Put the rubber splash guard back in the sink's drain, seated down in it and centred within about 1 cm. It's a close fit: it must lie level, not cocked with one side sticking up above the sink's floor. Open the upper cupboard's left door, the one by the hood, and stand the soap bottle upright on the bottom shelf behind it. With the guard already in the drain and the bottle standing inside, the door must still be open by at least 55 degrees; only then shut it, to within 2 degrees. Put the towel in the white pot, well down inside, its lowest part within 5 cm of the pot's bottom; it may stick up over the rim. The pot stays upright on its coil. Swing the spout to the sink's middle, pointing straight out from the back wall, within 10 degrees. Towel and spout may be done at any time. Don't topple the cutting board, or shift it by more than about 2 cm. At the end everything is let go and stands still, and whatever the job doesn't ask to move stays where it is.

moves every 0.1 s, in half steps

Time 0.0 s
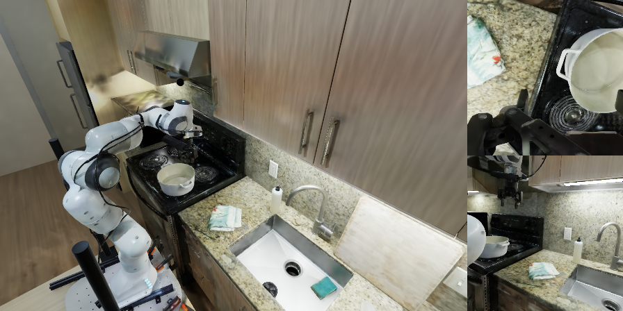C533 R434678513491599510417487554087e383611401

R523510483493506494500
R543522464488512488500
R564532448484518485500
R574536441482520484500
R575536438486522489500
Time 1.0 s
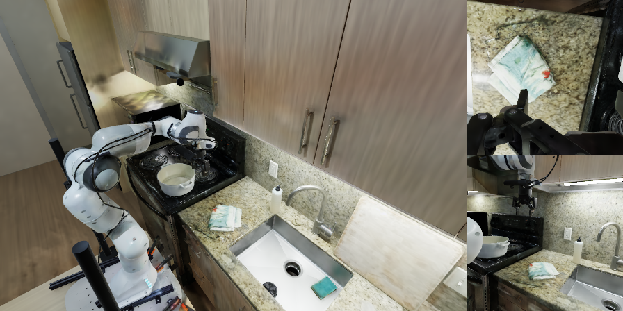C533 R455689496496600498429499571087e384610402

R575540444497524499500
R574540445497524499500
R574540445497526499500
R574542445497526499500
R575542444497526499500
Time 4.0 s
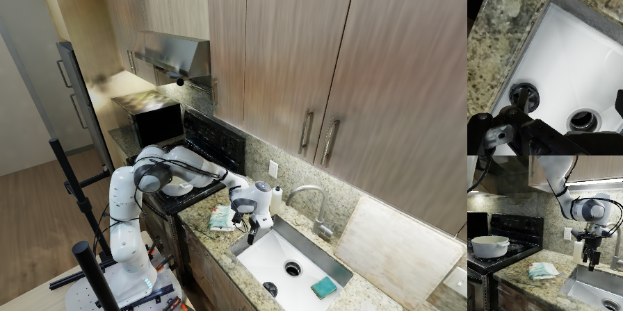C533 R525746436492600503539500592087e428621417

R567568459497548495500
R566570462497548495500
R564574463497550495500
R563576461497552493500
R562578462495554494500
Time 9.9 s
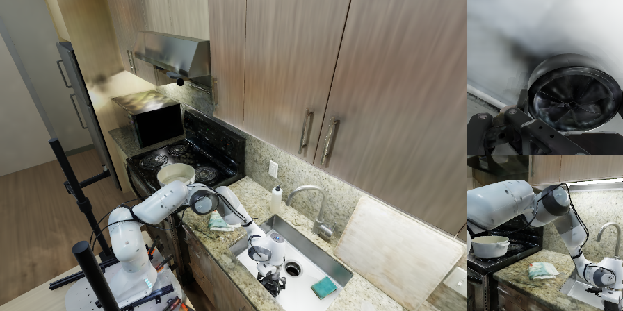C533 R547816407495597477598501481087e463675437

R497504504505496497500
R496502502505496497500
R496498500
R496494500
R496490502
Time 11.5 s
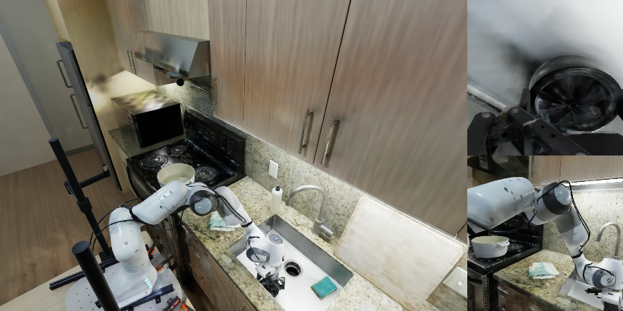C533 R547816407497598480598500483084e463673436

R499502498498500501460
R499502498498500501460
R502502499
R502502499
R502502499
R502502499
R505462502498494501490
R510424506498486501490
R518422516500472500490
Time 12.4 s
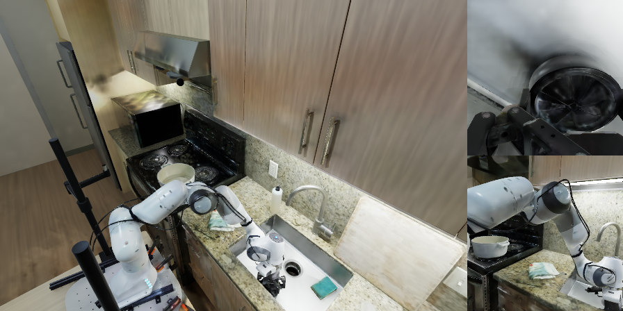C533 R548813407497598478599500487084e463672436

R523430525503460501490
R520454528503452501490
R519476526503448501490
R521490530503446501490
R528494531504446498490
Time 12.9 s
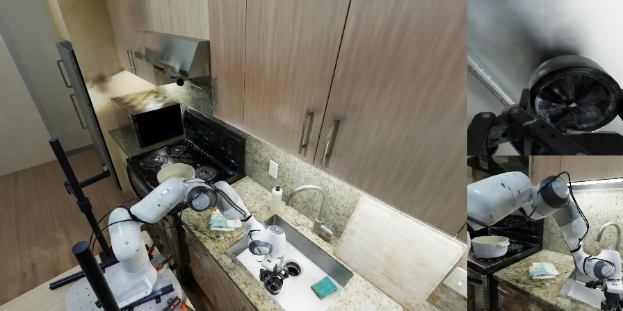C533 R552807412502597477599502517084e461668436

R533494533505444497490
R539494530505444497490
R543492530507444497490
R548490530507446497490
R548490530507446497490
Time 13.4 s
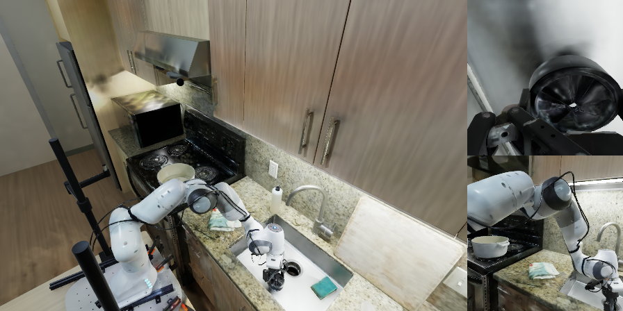C533 R557807417508598480587503550084e462669434

R550490530506444495490
R549492532506444495490
R549494532505444496490
R549494532505444497490
R550496531505446496490
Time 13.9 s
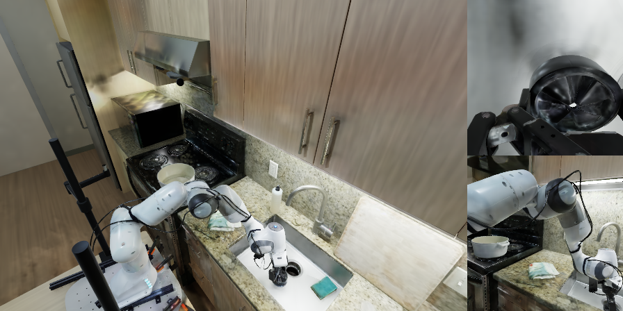C533 R562807422513598485564504577084e464669430

R552498531506446495490
R553500528506444495490
R555502527506444495490
R555504527504444494490
R558504528504446494490
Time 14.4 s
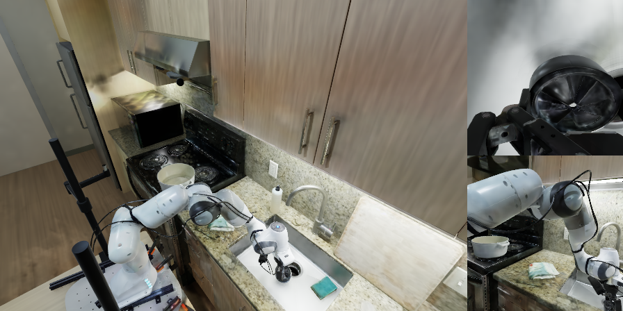C533 R568807427516598491534503594084e467671424

R557506531506446493490
R557506531506446493490
R556506529506446495490
R556504529505446496490
R555504527505446496490
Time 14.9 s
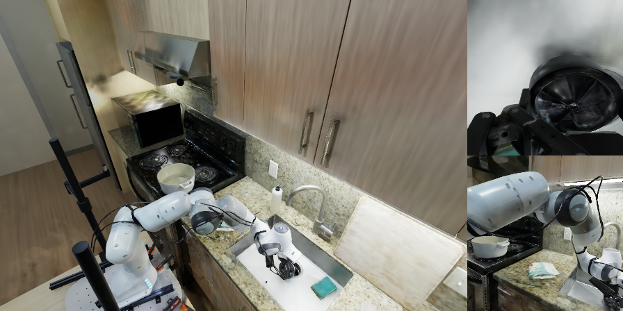C533 R574807433519598499500502600084e469675419

R553504528505446496490
R553504528505446496490
R544504519503462496490
R544502517503464496490
R541502516503466496490
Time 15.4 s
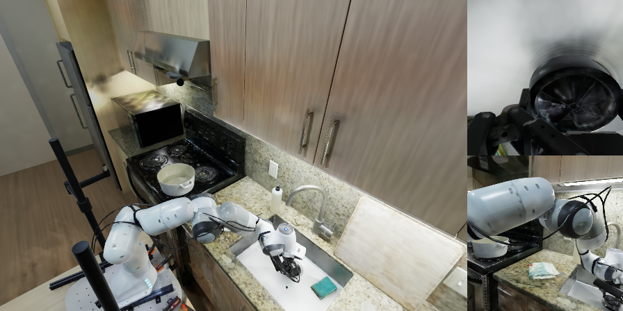C533 R579808437518598504471501596084e470681415

R539502517505468497490
R534502511505478497490
R533500509505480497490
R533500509503478496490
R533500513503476496490
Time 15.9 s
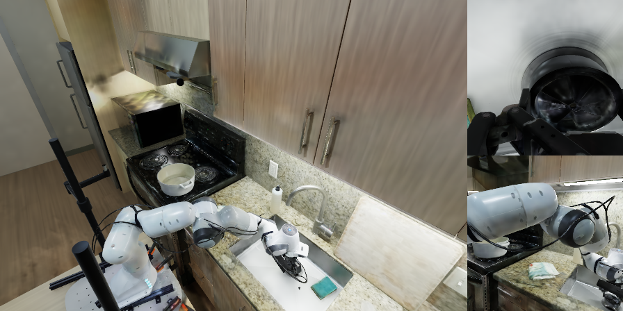C533 R582808439517598507456501590084e471686413

R533500513503474496490
R531500510505480496490
R527500505505488496490
R522500500505494496490
R519498498
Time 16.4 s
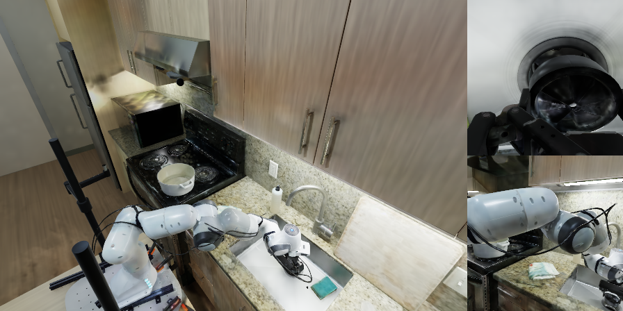C533 R584809441516598509447501585084e471690413

R517498499
R517496499
R513498498
R508498498
hold
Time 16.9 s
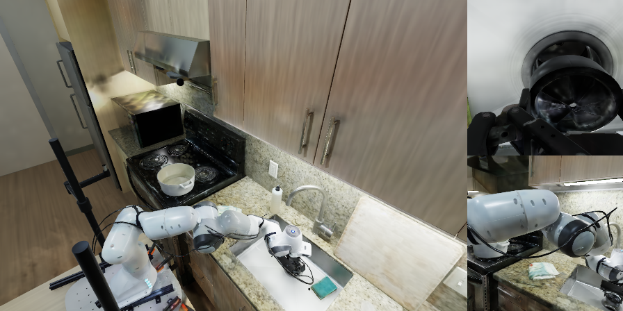C533 R586808441518598511447500585084e472691412

hold
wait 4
R501518502
R502532504
R503542505
R505536506
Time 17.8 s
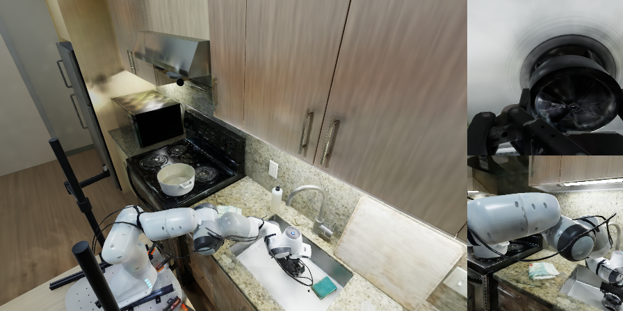C533 R586812441517598511447499585084e471694412

R505532506
R507524506
R507520506
R507514506
R507514506
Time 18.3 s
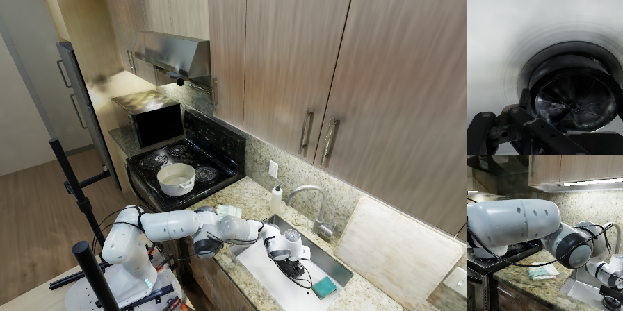C533 R586817441517598511447499585084e471700413

R505516506
R504518505
R504518505
R504512505
R504506505
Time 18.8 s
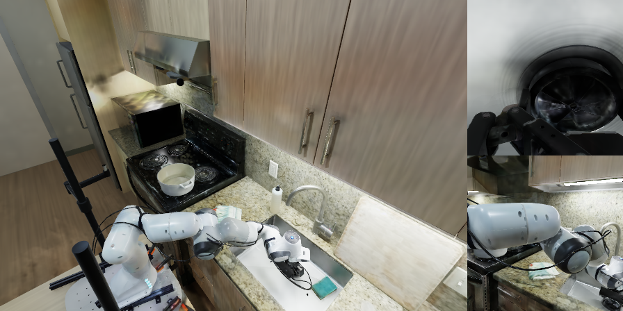C533 R586819441517598511447499585084e471703413

R504502505
R503500505
R503500505498500501514
R503500505
hold
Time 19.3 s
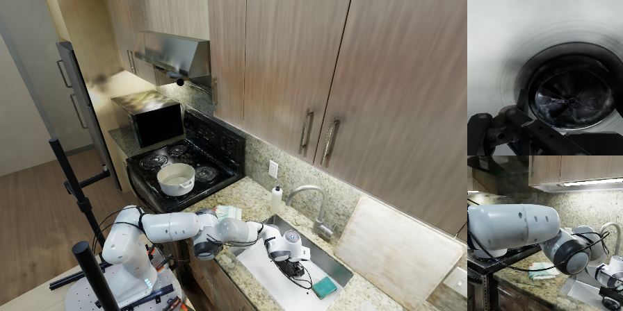C533 R587819442517598511447499585088e470704413

hold
R500504496
R497504495
R498502496
hold
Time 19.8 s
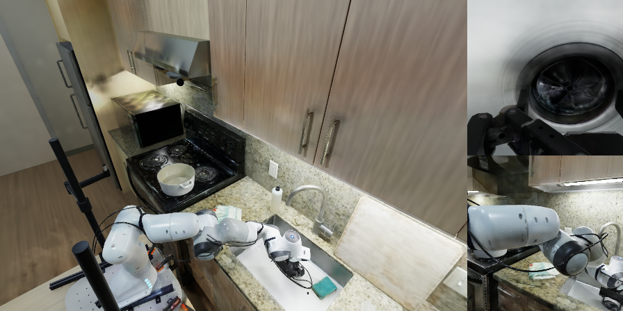C533 R587820441517598510446500584087e470705414

hold
hold
hold
hold
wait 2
R494450496
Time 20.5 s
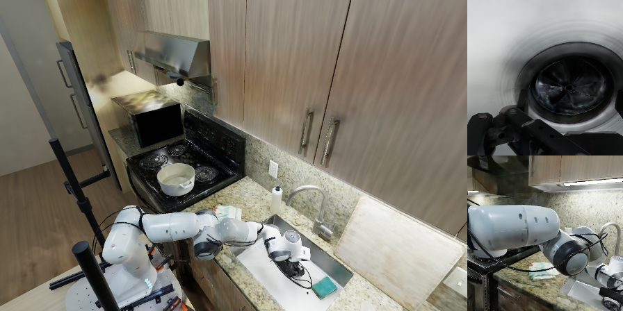C533 R587819442517598511447500585087e470703414

R488400493
R478356495503500496500
R463328497506500493500
R441324506510500489500
R429376505508500494500
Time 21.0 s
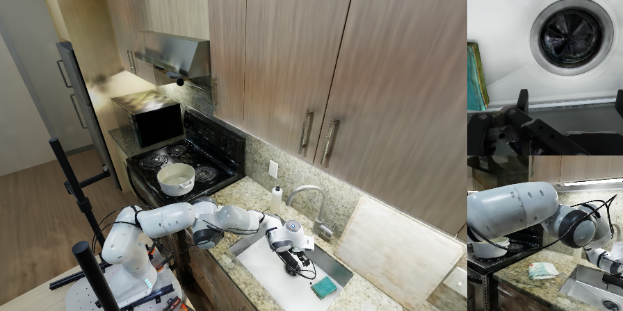C533 R591795442525596513448502585087e471682412

R406390516510498493500
R398390533514498487500
R400370545518498478500
R413394537515498484500
R409384537514498482500
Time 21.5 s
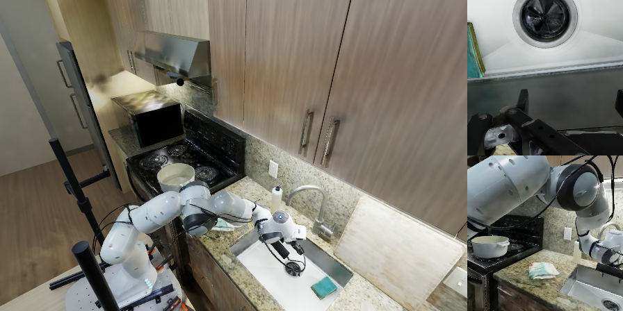C533 R583776448535591520449501586087e464658409

R410372538516498477500
R409356546518498472500
R419390534513496481500
R416384533512496479500
R418374537512496474500
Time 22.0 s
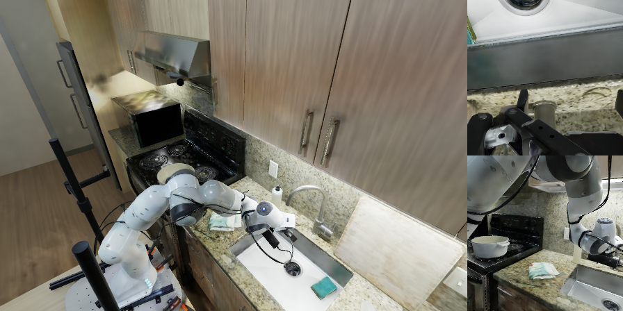C533 R575755455549582528451499587087e455642405

R415358545514496469500
R420352551514496469500
R430352553512496470500
R461372554509496478500
R490394553506496484500
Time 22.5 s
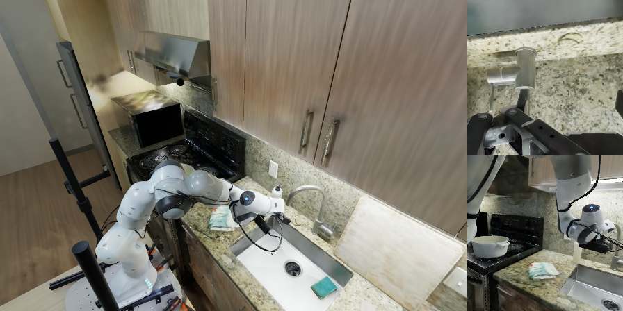C533 R569730465562570536451498587087e446632403

R520418552502498490500
R542436555499498494500
R556450538
R560458520
R555472481
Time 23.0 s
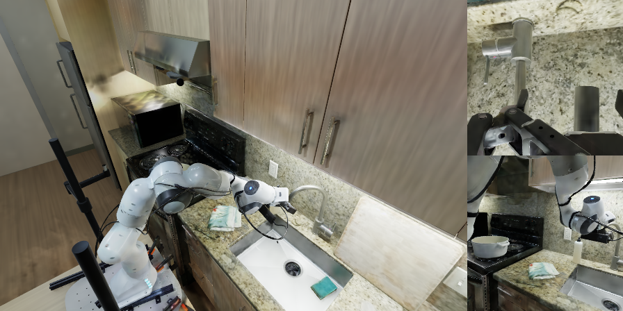C533 R577720470564568536452499587087e444631407

R548488448
R538498427
R530500419498492496500
R531496417498492496500
R532494418498490496500
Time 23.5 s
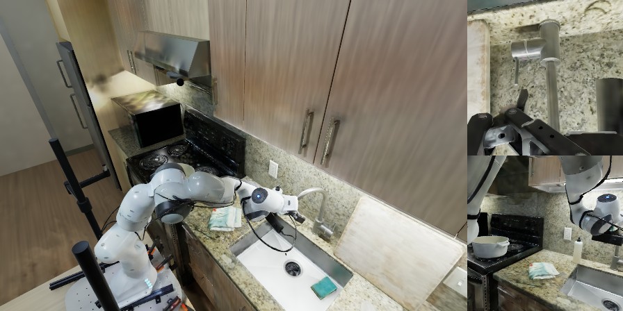C533 R583720454564568535454498589088e447633398

R537492425499490494500
R542490429499490494500
R536484436499490494500
R530476442497490495500
R486442451497490495500
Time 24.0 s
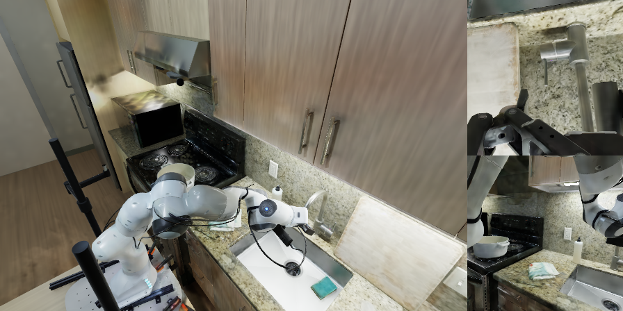C533 R589719438564568535453498588088e447636387

R443410459497490495500
R439420478496490495500
R441446488492492497500
R453478503490492498500
R463492515493492499500
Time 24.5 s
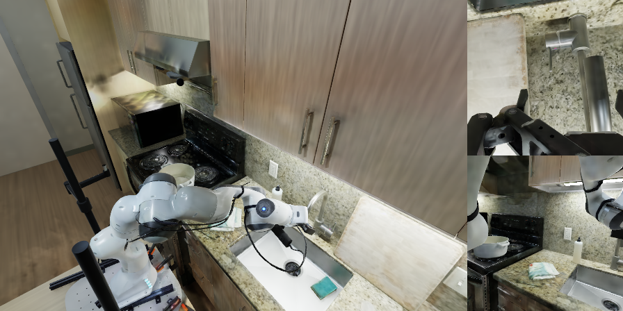C533 R585710432565567537452497588088e441632381

R472494516493494499500
R476492509492494497500
R482488504494496496500
R487490500
R495492498
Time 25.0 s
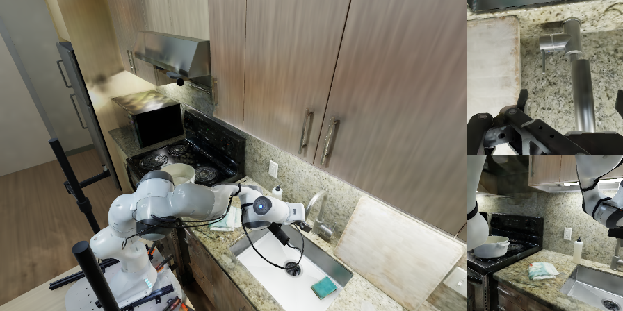C533 R582709434564567537450500586088e439630382

R499496498
hold
R505500502
R505500502
R505500502
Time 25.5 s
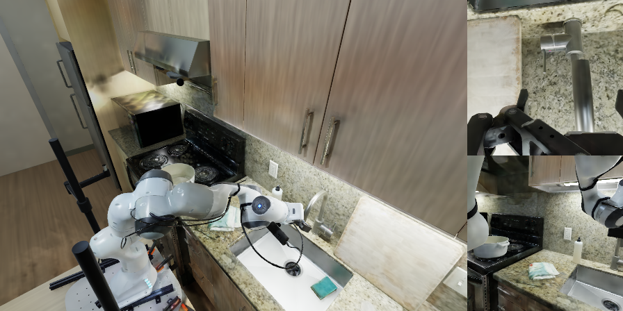C533 R581709433564567537450500587088e438629382

R505500502
R504500503
R504502503
R504502503
R504502503
R480510518498494505500
R456518534495486509500
R434526547493482514500
R420530547490478516500
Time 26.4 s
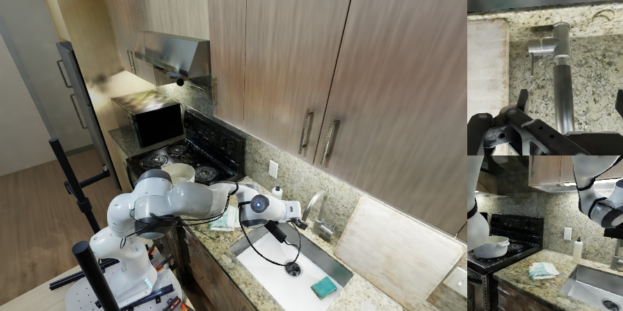C533 R577711439560569540445499583088e437629382

R413532541486478518500
R409530537484478518500
R408530535482478518500
R407530533482480518500
R407532533479480517500
